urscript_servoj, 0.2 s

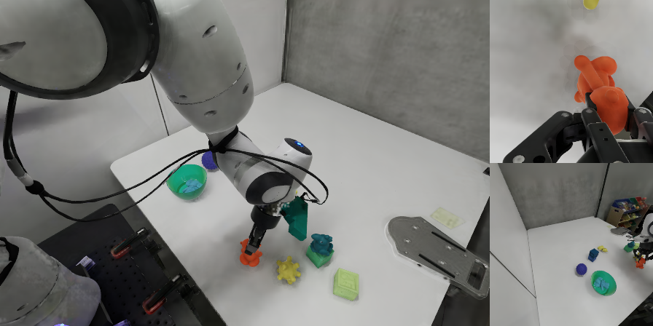R joints -27 35 7 -126 -10 139 -129, 414 -147 89, -35 9 -93, -84 -48 27, 28. Camera 169 -393 737, 50 54 -68, 72 -70 -2
servoj([-0.4714, 0.6187, 0.1263, -2.1936, -0.1775, 2.4330, -2.2452])
rq_move(173)

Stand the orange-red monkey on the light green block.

servoj([-0.5472, 0.4708, 0.1334, -2.1438, -0.0638, 2.2446, -2.2465])
rq_move(254)
